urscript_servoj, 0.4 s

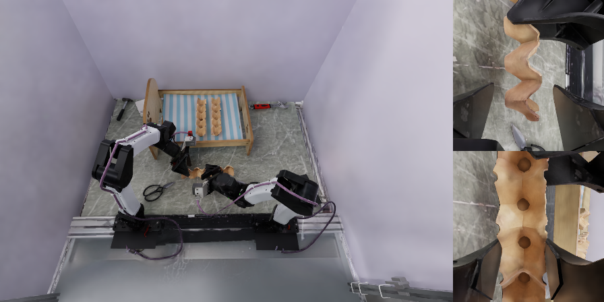R joints 65 89 24 42 12 -65, 220 15 83, 57 73 -37, 49 6 87, 51. L joints -18 101 67 -59 58 57, 226 98 101, -29 -80 -53, -86 -2 51, 76. Camera -193 -20 974, 51 -5 -86, 0 -100 6
servoj([1.1370, 1.5533, 0.4194, 0.7390, 0.2084, -1.1323]) # right
rq_move(104) # right
servoj([-0.3113, 1.7662, 1.1714, -1.0354, 1.0037, 0.9944]) # left
rq_move(31) # left

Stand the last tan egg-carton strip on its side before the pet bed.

rq_move(114) # right
servoj([-0.3462, 1.7465, 1.0748, -0.8716, 1.0235, 0.9439]) # left
